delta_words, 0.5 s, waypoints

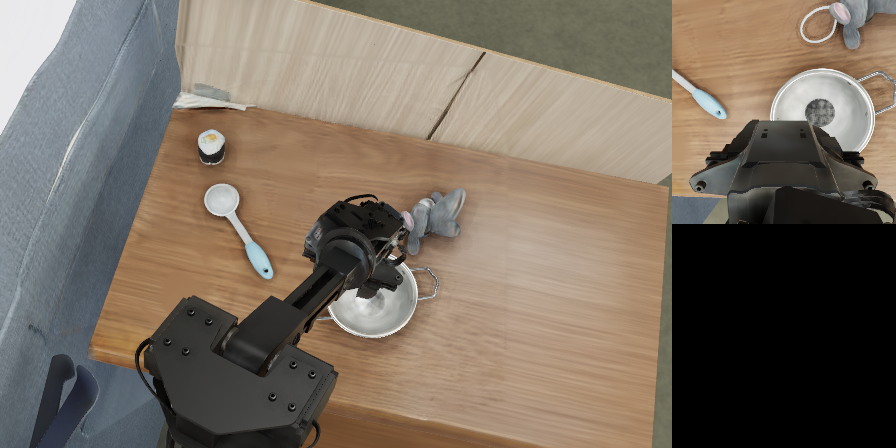R 9 817 317, -16 98 10, 93 18 -32, 40. Camera 883, 0 91 42, 100 0 0

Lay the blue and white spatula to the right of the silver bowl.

R left 77 down 2 away 44 tipnear 1 ccw 35 tipright 7 open 1
